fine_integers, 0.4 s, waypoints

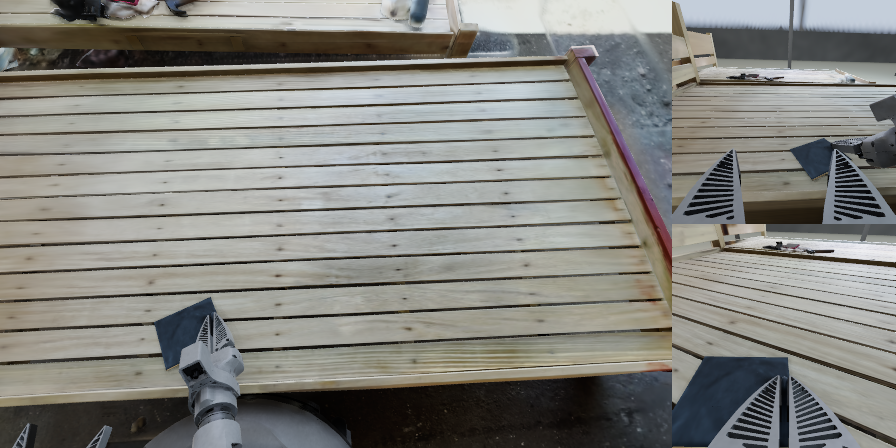R 532 71 21, 71 33 -62, 43 -90 0, 8. L 341 243 161, 93 -3 -36, -3 -100 2, 119. Camera 477 -211 790, 36 -1 -93, -1 -100 1
53153,7084,2054,-26060,-5932,-12558,799,34147,24350,16090,25620,-133,17570,11877

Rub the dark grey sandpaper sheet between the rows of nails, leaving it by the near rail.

51868,12872,2119,-25898,-6269,-12457,0,34147,24350,16090,25620,-132,17570,11877
